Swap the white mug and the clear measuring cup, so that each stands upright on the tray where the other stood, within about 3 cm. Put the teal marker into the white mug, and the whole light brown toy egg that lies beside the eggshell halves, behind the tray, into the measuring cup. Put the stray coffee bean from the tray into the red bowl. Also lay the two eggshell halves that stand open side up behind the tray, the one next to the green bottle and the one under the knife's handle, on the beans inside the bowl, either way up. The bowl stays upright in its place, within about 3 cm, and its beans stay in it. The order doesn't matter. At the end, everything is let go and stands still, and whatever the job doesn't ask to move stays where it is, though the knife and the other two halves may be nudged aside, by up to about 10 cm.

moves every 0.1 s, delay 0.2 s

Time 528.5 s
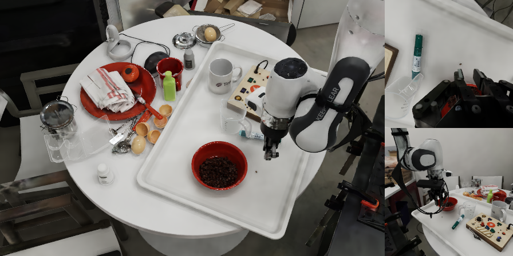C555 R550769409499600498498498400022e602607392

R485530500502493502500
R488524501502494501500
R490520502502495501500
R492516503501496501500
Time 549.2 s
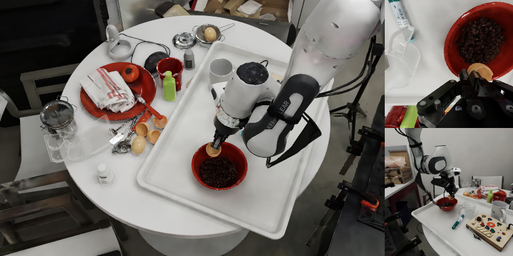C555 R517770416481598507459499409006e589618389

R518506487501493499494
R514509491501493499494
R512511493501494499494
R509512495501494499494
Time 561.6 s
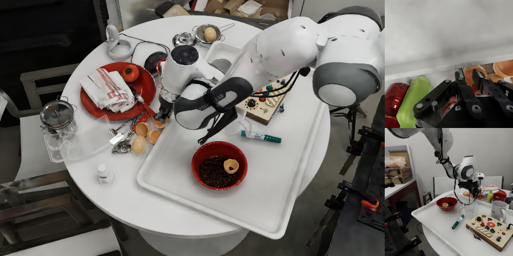C555 R476785455480597513442499419019e576660401

R496508506502501501485
R498506504501501500494
R500507503
R501506501
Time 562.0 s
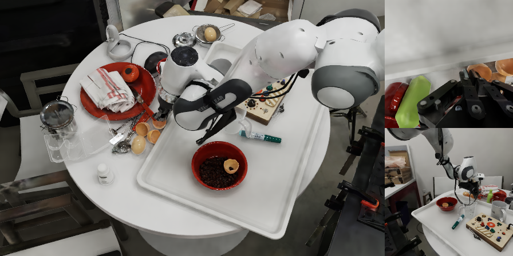C555 R474786456478597514441499419004e576662401

R502506501
R503506500
R503506500
R503506500
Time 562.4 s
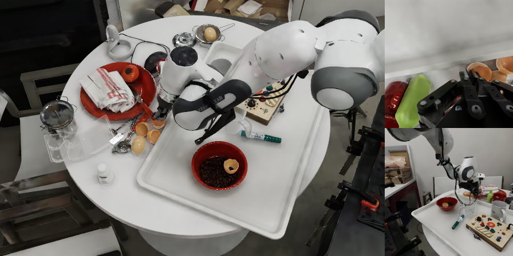C555 R474786456478596515441499419004e576663401

R504506500
R506505509
R509503518
R511497526
R513491530
R511473521500497498496
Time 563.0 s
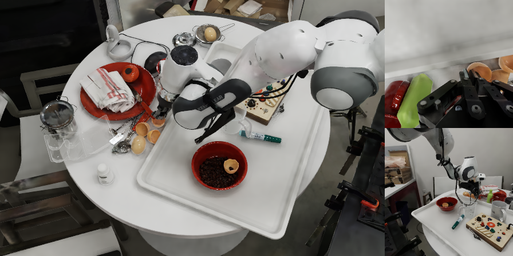C555 R475786459478596515440499420004e576663403

R507454510500496498496
R513443485500493498496
R524437464499491497496
R535445451499490496496
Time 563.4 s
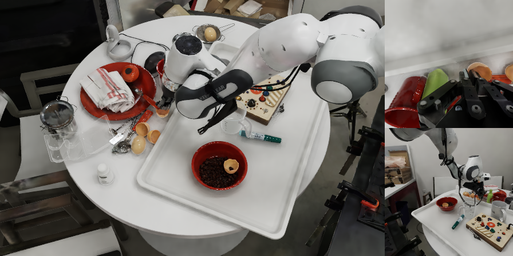C555 R476782466478596516439499421004e578659404

R541453445499489496496
R543461444499489497496
R545467446499490498496
R545470447499490499496
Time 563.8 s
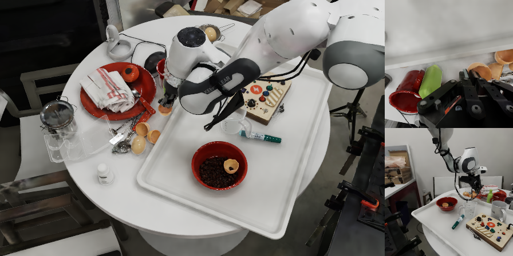C555 R481772457480597514443500418004e579646401

R544470448499490499496
R543470448499490499496
R542469448500490499496
R541469449500490499496
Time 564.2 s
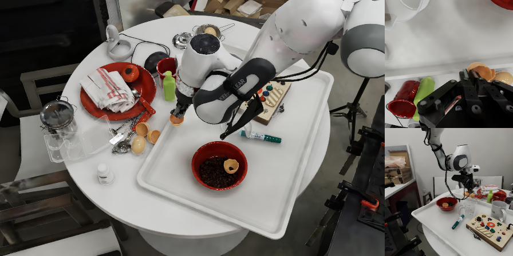C555 R491769443481598511448500414004e583633396

R541474449500489500496
R541478449500489500496
R540481450500490500496
R538492453500490500496
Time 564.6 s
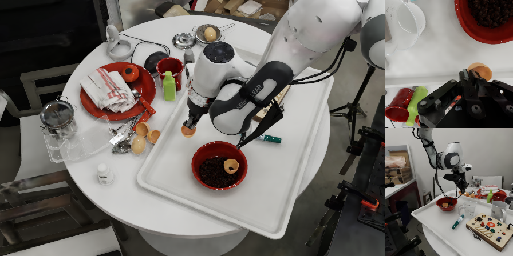C555 R500766431482598509453500412004e586624392

R535501456500490500496
R531507460500490501496
R523503471501491501496
R515505480501491501496
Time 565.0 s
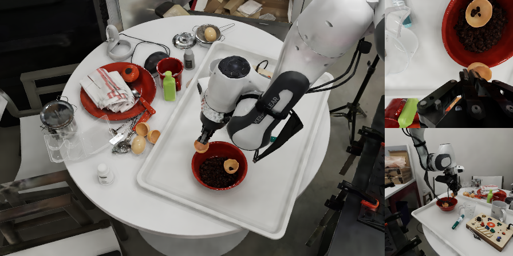C555 R509769419483598507458500409004e588621389

R509508487501492501496
R505511490501492502496
R503511491501492502496
R502510491500493502496
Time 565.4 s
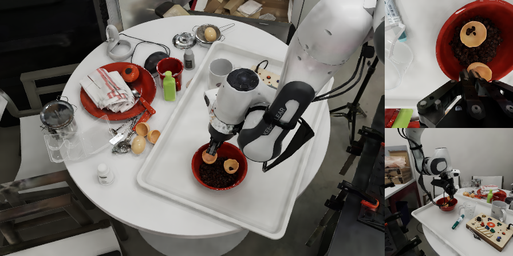C555 R513774415484599507461500408004e586622388

R499506493500494502496
R497502494500494503496
R495500496500494503496
R495500496500495503496
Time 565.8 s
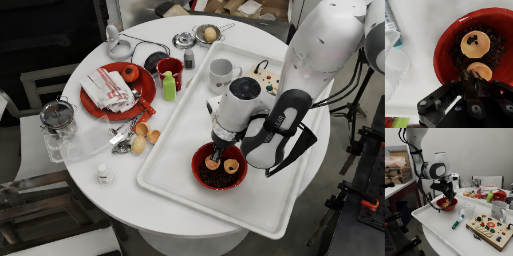C555 R515779414485599507463500407004e585625389

R494501496500495503496
R494499496500495503496
R494496495500495503496
R496496495500495502496
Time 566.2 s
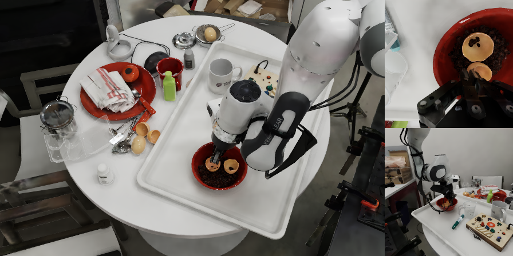C555 R515782414484599506463500407004e584627389

R497496495500495502496
R497496495500495502496
R497496495500495502496
R498496495500496501496
R499496497500497501496
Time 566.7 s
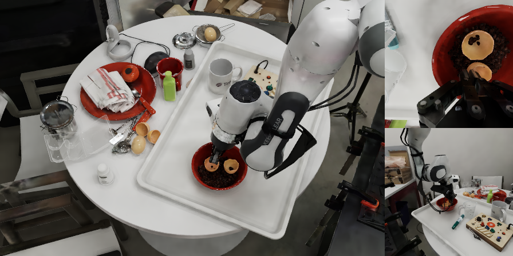C555 R514782414483598506465500406004e583627390

R500496498
R500496499
R501496500
R502497500
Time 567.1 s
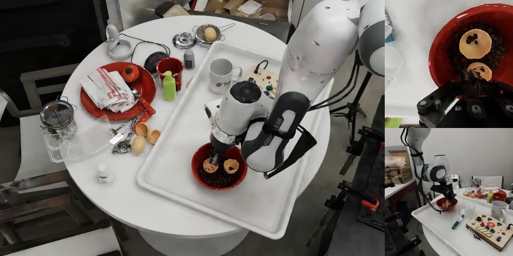C555 R513782413482598506467499405004e584627390

R502497500
R502497500
R502497500
R502497500
R502497500
R501497500
R501498500
hold
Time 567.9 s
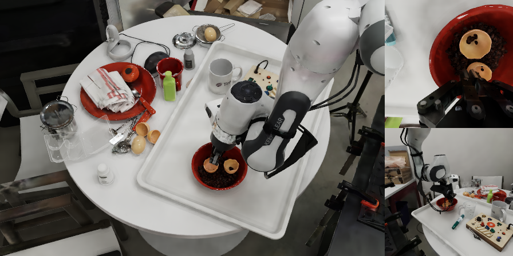C555 R513781413482598506467499405004e584627391

hold
hold
hold
hold
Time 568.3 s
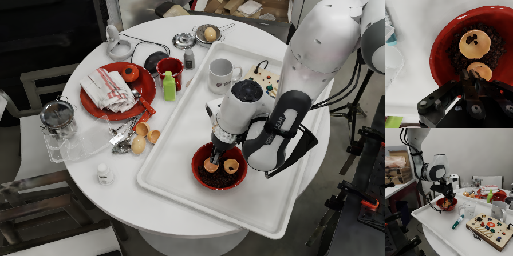C555 R514781413482598506467499405004e584627390

R500501500500500500515
R500501500500500500515
R500501500500500500513
hold
hold
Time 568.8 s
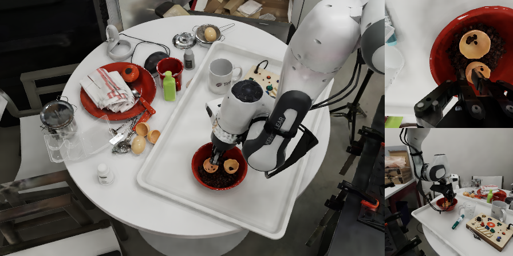C555 R514781413482598506467499405019e584626390

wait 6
R498487501500502500500
R496473501500504500500
R485471505498512501500
R477472507496520501500
R470480508494526501535
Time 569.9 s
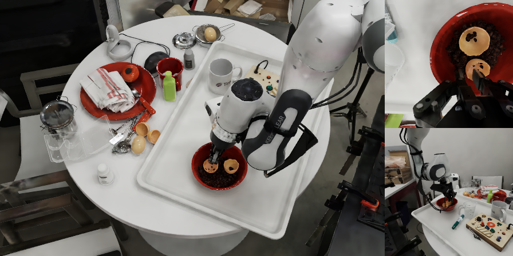C555 R512778414481598506466499406019e585626390

R464488508493529502535
R460495508493530502532
R458500508493530502522
R456504509493530502513
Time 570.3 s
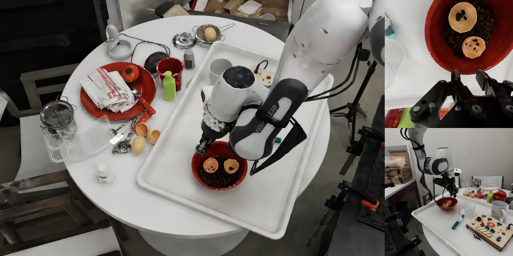C555 R505771417479598506447493416036e586623389

R454507509493530502500
R453508509493530502500
R453509509493530502500
R452509508493530502500
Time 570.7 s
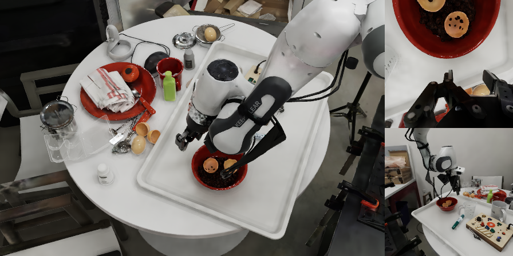C555 R493769421477597506424486437054e583628387

R452509508493529502500
R452510508493529502500
R451510507493529503500
R451511507493530503500
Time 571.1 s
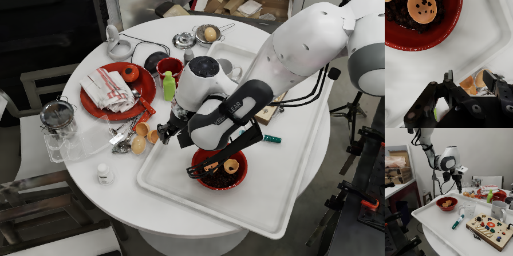C555 R483769424476597506411481458054e579634386

R453512506493528503500
R462512502494521502500
R466513500495518502500
R470513499495517501500
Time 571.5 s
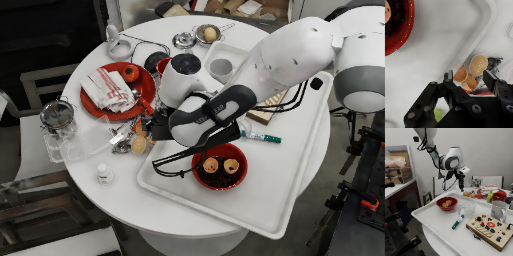C555 R472770428475596507404476485054e575642384

R472512499495516501500
R475511497496514501500
R479510496496511501500
R482511494497509501500
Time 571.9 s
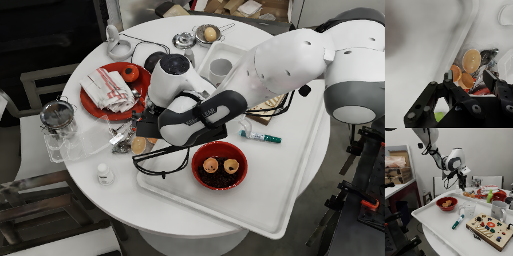C555 R465772431474596508404474502054e573650384

R485512493497509500500
R486513493496509500500
R486513492496509500500
R487512492496508500500
